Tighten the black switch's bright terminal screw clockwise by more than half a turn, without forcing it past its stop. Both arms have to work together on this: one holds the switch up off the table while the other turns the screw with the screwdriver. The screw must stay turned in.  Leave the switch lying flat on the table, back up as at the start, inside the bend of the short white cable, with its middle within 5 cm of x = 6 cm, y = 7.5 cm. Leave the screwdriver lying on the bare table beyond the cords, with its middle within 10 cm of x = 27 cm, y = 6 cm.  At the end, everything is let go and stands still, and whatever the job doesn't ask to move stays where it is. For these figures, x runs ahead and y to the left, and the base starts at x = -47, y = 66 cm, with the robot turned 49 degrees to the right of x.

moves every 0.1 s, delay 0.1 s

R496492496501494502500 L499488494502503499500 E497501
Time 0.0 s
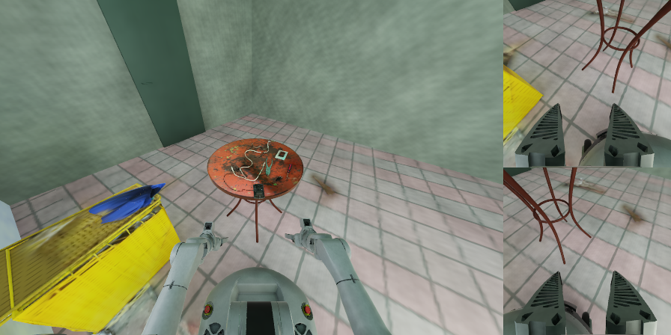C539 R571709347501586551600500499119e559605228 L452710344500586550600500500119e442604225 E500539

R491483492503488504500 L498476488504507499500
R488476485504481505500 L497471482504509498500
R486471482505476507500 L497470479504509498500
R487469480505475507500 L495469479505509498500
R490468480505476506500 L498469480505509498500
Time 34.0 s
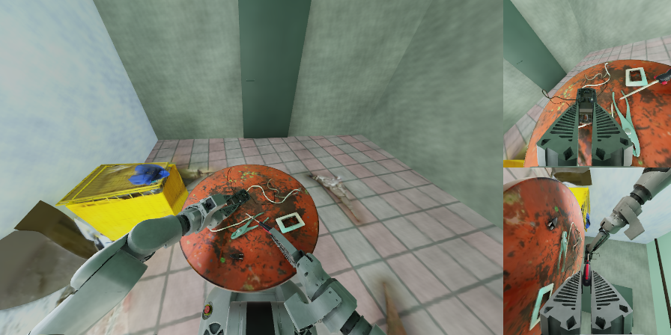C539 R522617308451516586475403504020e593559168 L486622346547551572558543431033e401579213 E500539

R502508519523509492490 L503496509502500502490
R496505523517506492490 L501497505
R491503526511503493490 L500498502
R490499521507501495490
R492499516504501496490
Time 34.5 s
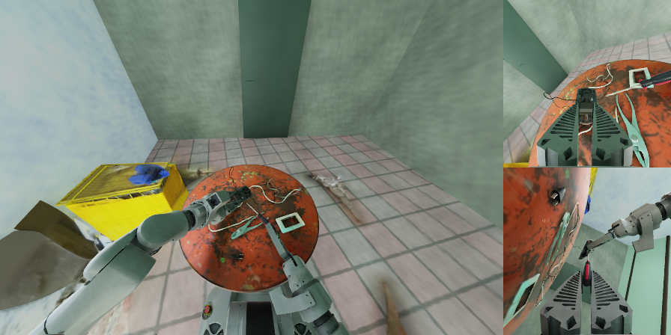C539 R520620316459495591461410478020e577574172 L488621349546551573558546432033e401580218 E500539

R494500511502501497490
R496500509502500498490
R498501505
R499501503
hold
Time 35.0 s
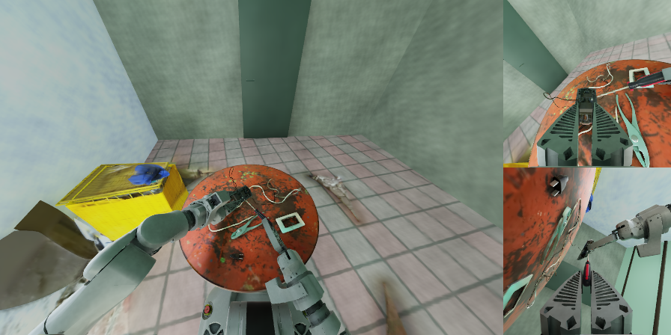C539 R517620320459494591457413475020e575578175 L488621349546551573557546432033e401580218 E500539

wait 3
L501498498
L502495496
L502497496
L503499496
L502501497
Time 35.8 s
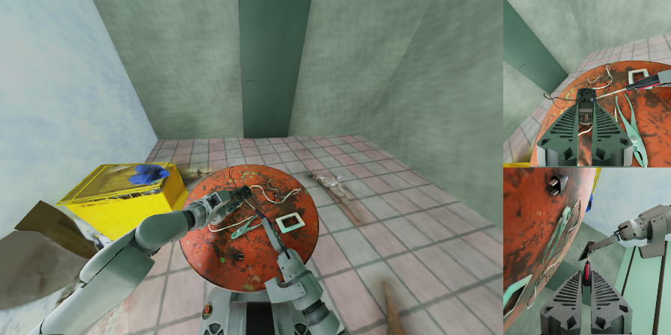C539 R517620321459494591458413475020e575578176 L488619348546551573557546432033e401580218 E500539

L502501498
hold
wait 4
L501500499
L502500498
L502500498
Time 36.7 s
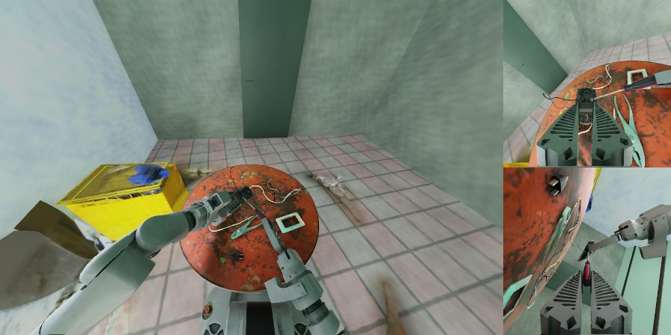C539 R517620321459494591457413475020e575578176 L489620347546551573557546432033e401580218 E500539

L502500498
L502500497
L502500497
L502500498
L503500498
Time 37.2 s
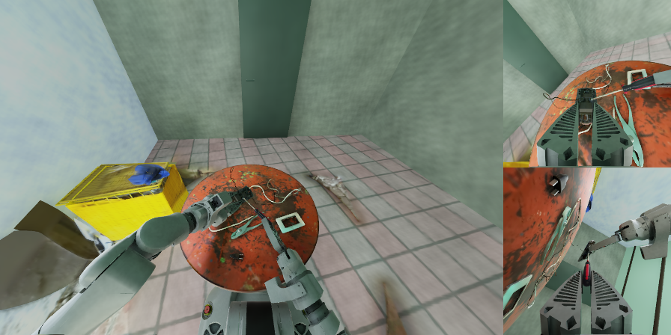C539 R517620321459494591457413475020e575578176 L489619347545551573558546433033e401580217 E500539

L503500498
L503500499
L502500499
L502500499
L502500499
L502500499
L502500499
L502500499
L502500499
L502500499
L501500499
R500499499496500505490
R500499499493501509490 L501500499
R500499499489501513490 L502501498
R500499499486500517490 L502502498
R499499498485500518490 L501502498
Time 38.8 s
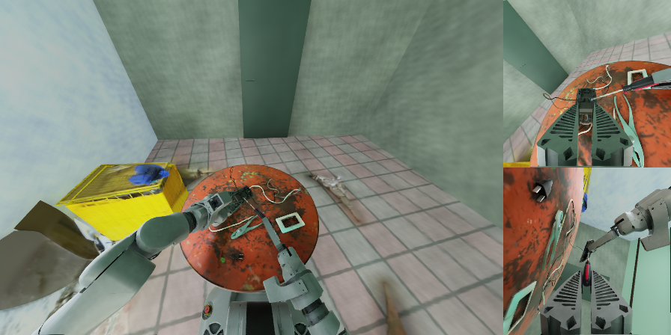C539 R517620321461500592475404489020e576576174 L489619347545551574558547433033e401580218 E500539

R499499497485500518490 L502502498
R499498498485500518490 L502501498
R499498498485500518490 L501501498
R499498498485500518490 L501501498
R499497498485500518490 L502501498
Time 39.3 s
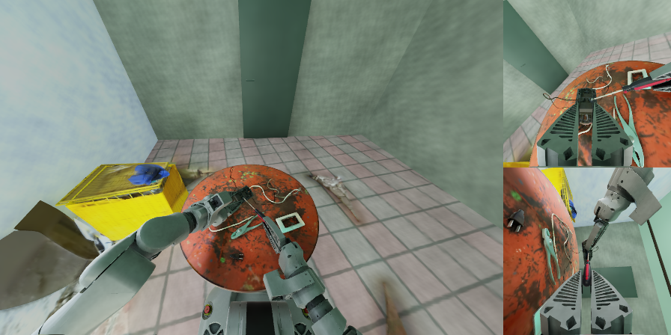C539 R517620321460511591506401514020e578572171 L489619347545551574558547433033e401580218 E500539

R500497498486500518490 L502501498
R500497498486500518490e509496499 L502501498
R499497499485500518490e509497500 L501501498
R499497499486500518490 L501501499
R500497499489500514490 L501501499
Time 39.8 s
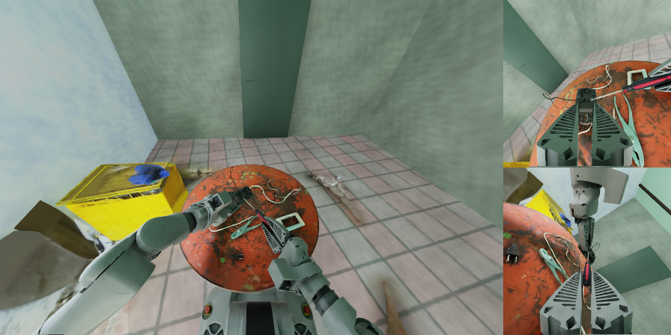C539 R517620321455521587538417540020e581571171 L489619347545551574558546433033e401580218 E500539

R500497499491500511490 L502501498
R500497499496500506490 L501501499
R500497499
R500497499
R500498499
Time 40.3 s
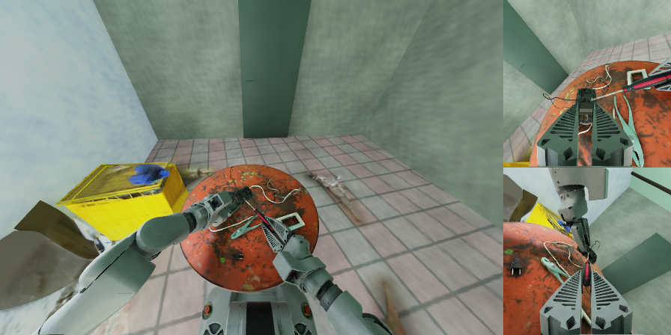C539 R517620321453524585548427548020e581571171 L489619347545551573558546433033e401580218 E500539

R500498500
R500498500
R500498499
R500498499
R500498500
R500498500
R500498499
R500498499
R500498500
R500498500497500504490
R500497499493500508490
R500497500489500513490
R500497500487501517490
R500497500486501518490
R500497500486500518490
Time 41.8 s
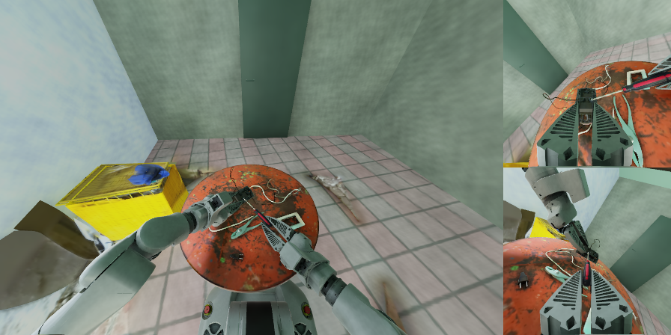C539 R517620320448528580563449559020e581571171 L489619346545551573557546432033e401580218 E500539

R500497501486500517490
R499497502486500517490
R499497502486501518490
R500497502486501518490
R500497502486500518490
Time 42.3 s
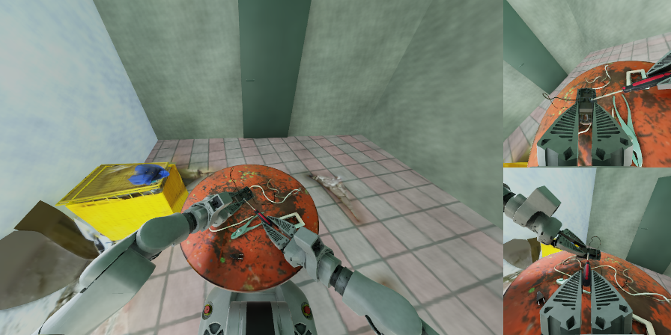C539 R517620320439530573574489566020e578575174 L489620346546551573557546432033e401580217 E500539

R500497502486500518490
R500497502486501518490
R500498502485501518490
R500498502485501518490
R500498502486500518490
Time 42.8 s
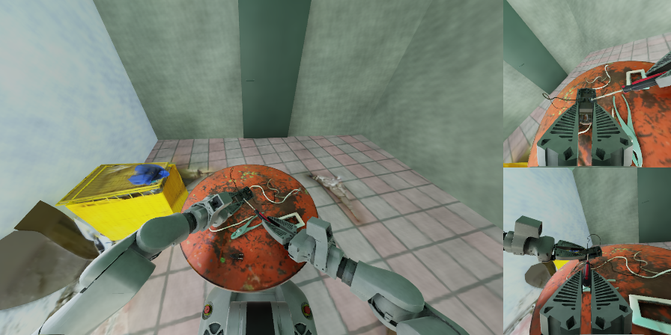C539 R517620320430527566571532562020e574582179 L489620346546551573557546432033e401580217 E500539

R500499501486500518490
R500499501486501518490
R499499501488500515490
R499499501491500512490
R499499501495500506490
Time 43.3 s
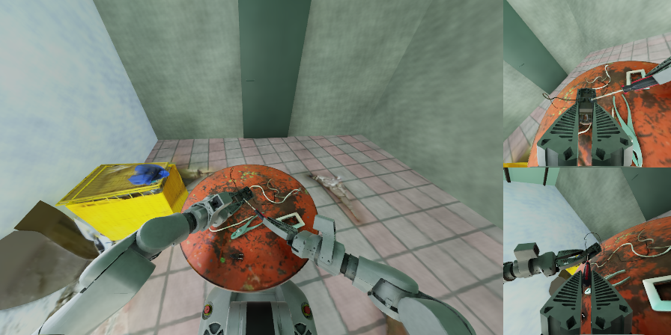C539 R517620320423520561556566549020e570589187 L489620346545551573558546432033e401580217 E500539

hold
hold
hold
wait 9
R500498500497500504490
R500498500494500508490
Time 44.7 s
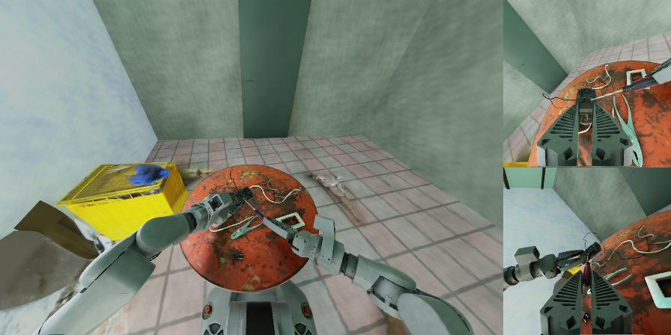C539 R517620320423520561555569548020e569590189 L489620346545551573558546432033e401580217 E500539

R500500501490500513490
R500500501487501517490
R499500501486501518490
R499500501486501517490
R499500501486500517490
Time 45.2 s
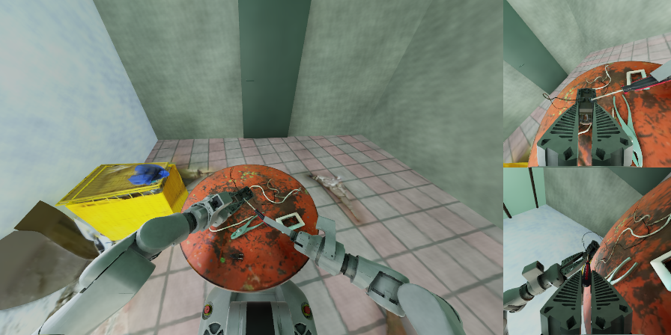C539 R518620320420512558535588531020e566595196 L489619346545551573557546432033e401580217 E500539

R499500501486500517490
R499500501486501518490e500507514
R499500500486501518490e503505511
R500501500486500517490
R499500500486500517490
